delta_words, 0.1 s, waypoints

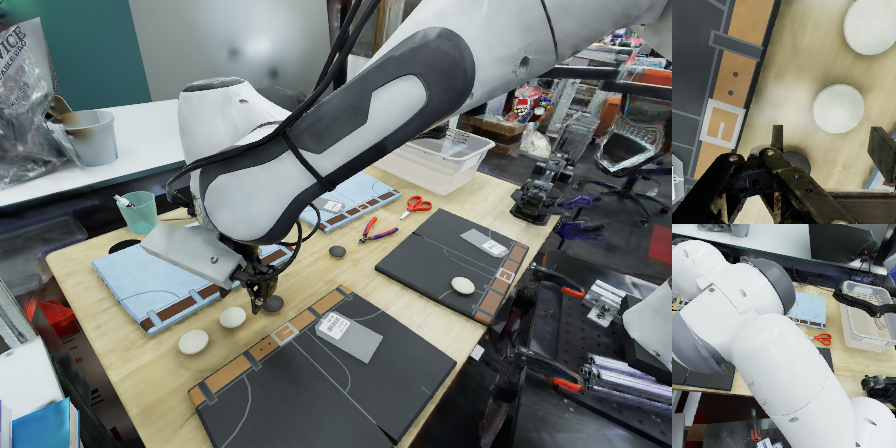R -128 425 383, 0 100 0, -89 0 45, 64. Camera 481, 4 56 83, 100 -7 0

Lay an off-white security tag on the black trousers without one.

R left 17 down 23 away 1 ccw 2 close 1
